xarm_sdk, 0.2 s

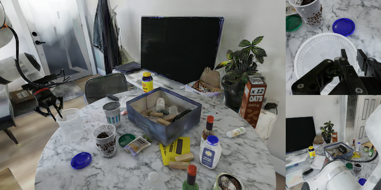R 380 320 146, -6 -76 -65, -97 19 -13, 24. Camera 157 -415 579, 67 58 -47, 63 -78 -7
arm.set_servo_cartesian([379.6, 320.0, 146.2, -168.4, -48.6, -109.7])
arm.set_gripper_position(233)

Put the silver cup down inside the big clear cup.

arm.set_servo_cartesian([390.2, 312.4, 182.6, -162.9, -38.9, -119.0])
arm.set_gripper_position(232)
